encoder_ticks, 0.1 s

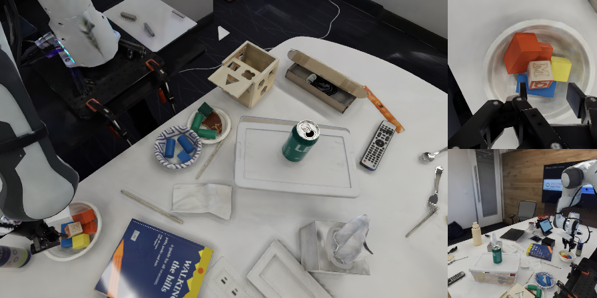R joints -14 43 -27 -127 54 158 25, 338 -374 110, 0 0 -100, 93 -37 0, 48. Camera 693 -178 728, -30 34 -89, 74 68 1
1887,2536,1745,605,2659,3848,2331,48

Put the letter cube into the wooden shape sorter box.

1858,2583,1776,638,2680,3868,2305,49
